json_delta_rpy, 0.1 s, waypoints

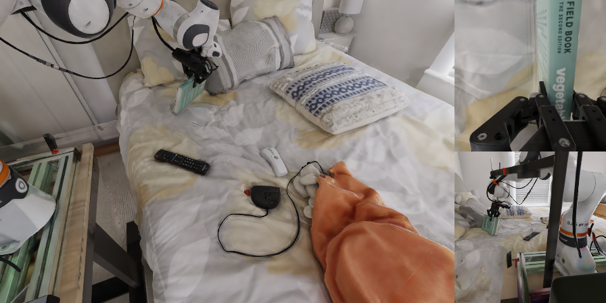R 571 481 126, -21 31 -93, -60 71 37, 26. Camera 398 -432 590, 25 66 -71, 93 -36 -1

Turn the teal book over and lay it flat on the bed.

{"arm": {"position": {"x": -1.9, "y": 2.5, "z": 5.6}, "rotation": {"roll": 0.2, "pitch": -0.1, "yaw": 0.3}, "grip": 0.00}}
